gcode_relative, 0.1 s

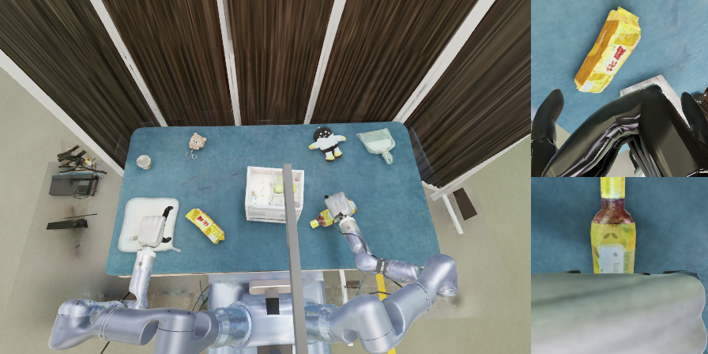R 401 -282 107, 7 -8 -99, 91 41 3, 90, tips -15 80 134, -24 155 140, -26 84 88, -42 83 81, -55 84 64. L 331 366 179, 32 -52 -79, 90 -10 43, 104, tips 31 70 134, 44 161 135, 36 81 79, 48 81 65, 66 80 60. Camera 60 36 1229, 40 -3 -92, -2 -100 2

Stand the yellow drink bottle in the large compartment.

T1 G91 G1 X-0.3 Y-1.4 Z-2.7 A-0.1 B-0.1 C-0.2 S94.7
